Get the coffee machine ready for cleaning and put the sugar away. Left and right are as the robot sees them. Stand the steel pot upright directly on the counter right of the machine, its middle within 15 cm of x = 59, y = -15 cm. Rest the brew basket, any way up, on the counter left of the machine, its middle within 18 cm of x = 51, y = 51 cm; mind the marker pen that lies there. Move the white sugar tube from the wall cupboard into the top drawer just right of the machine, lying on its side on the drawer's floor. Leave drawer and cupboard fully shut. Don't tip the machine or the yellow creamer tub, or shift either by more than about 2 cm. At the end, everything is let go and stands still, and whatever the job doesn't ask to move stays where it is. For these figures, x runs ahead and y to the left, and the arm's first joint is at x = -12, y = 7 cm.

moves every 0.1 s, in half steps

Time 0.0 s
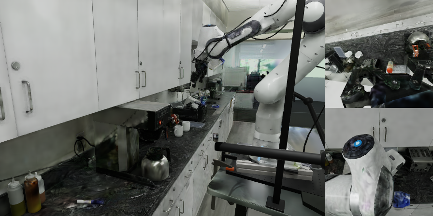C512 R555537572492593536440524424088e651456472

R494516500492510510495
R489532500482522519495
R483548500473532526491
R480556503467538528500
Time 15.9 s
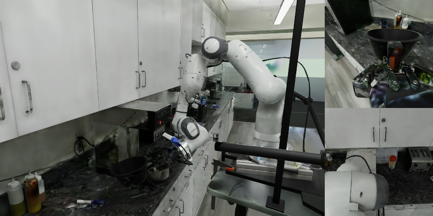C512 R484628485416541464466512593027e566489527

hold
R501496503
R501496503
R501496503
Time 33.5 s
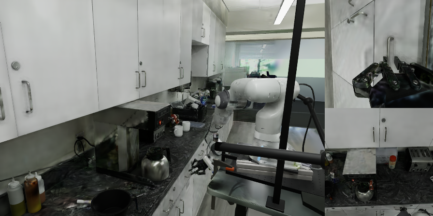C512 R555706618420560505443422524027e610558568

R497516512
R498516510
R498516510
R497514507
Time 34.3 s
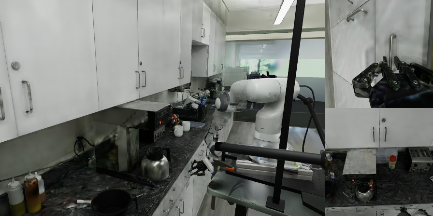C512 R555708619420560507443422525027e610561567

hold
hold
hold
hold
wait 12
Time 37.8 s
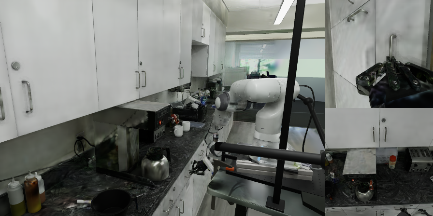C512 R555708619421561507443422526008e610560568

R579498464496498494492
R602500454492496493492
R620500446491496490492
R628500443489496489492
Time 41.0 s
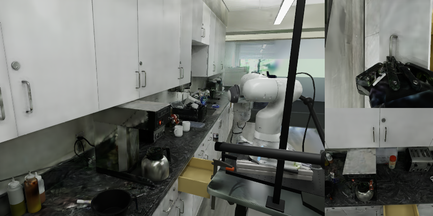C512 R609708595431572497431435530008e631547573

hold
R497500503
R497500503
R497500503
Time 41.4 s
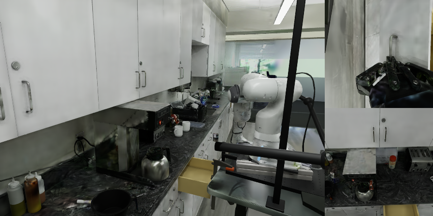C512 R610708594431572496430435531008e631547573

R497500503500502500516
R497500503500500500516
R497500503500500500515
R491500501502500501507
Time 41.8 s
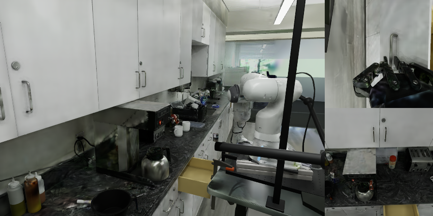C512 R611708595432573496430436531024e630547573

R487500499
R488502497
R492502499
R494502500
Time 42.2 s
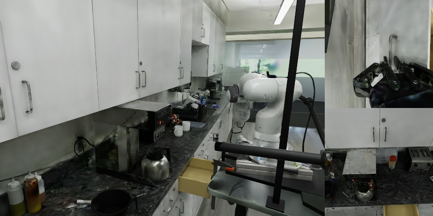C512 R610708594432573495430436531024e629547573

R497502503
R497502503
R497502503
R524466505
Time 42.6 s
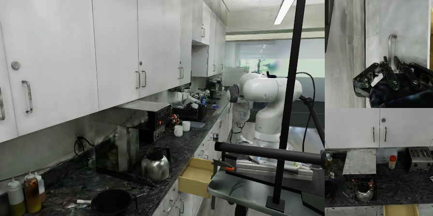C512 R609708595432573496430436531024e630546573

R554432506501500503500
R547390516493502508500
R531356525488502515500
R500338528479502520508
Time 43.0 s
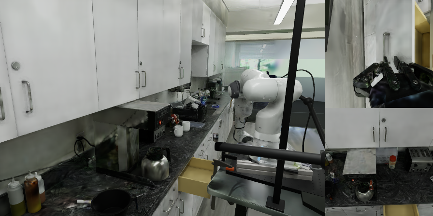C512 R614696598429570496433434533025e631538574

R475334526473502519508
R457340522467502519511
R448348516465500518500
R442354510464500516506
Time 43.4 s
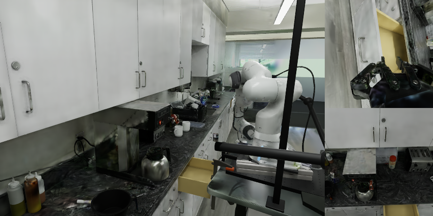C512 R607674605421561491442431543037e631523574

R439358506464500514500e488408487
R437362501465502512500e488408482
R436362498465504512500
R431362494467506513500
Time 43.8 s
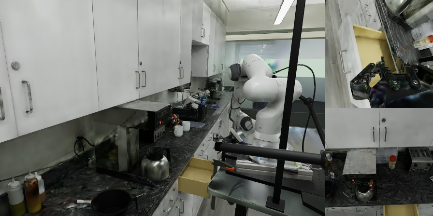C512 R597655609416553485449433554040e629512572

R430364492468506511500
R425366488468508509505
R423368487468508509505
R420368486470510510500
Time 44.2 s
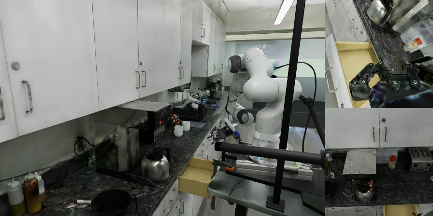C512 R584637609412545483456438565045e626500568

R420368486472514511500
R417370487473516509500
R416370489473518509500
R415370488472518511500
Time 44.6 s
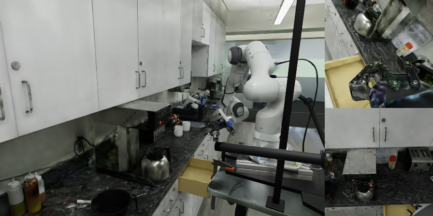C512 R571620608408537485465443574045e623489563

R414370490472520511500
R415372488472520511500
R416372489472520511500
R415372488472520511500
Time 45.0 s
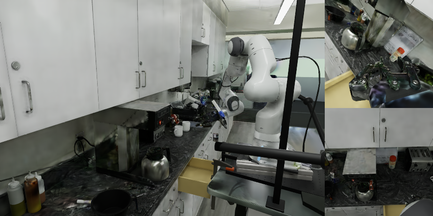C512 R557603608405530490476450583045e620478555

R414374490472520511500
R414374490472520511500
R414376490472520511500
R414380490470520510500
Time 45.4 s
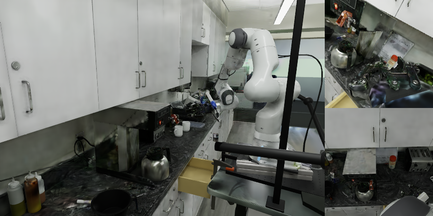C512 R542585606402521496488459590045e618469546

R413382492470520510500
R413382492470520510500
R413382492470520510500
R411382491470520510500
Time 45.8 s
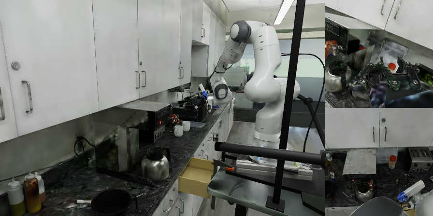C512 R528569605401514503499470595044e615463536

R410382493472518511500
R406382493471518512500
R405382495471518512500
R402386498471516512500
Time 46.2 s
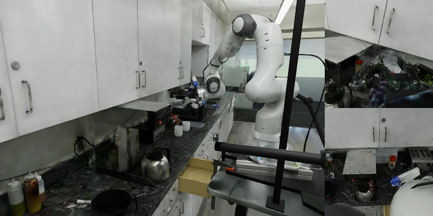C512 R513553604401508511510482598044e613458526

R399388499473516515500
R393392505475514514500
R383396512477514515500
R385418519480510512500
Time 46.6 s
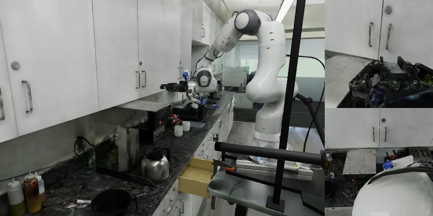C512 R498539602402503518518493598044e611456519

R391438526486506509500
R404456531488504508500
R426474535489504506500
R433488540490502505500
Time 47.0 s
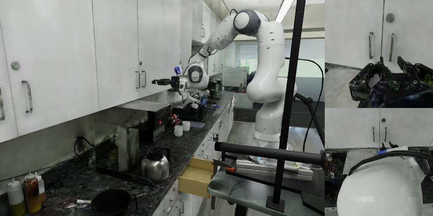C512 R486532602402501520520497598044e608456519

R439496540492502503500
R440496539494502504500
R447494535494502504500
R453494533
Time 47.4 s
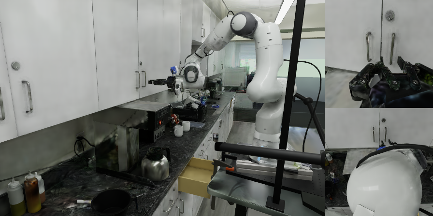C512 R480532604402501520520498598044e606458522

R458494531
R460492530
R461492528
R466492527
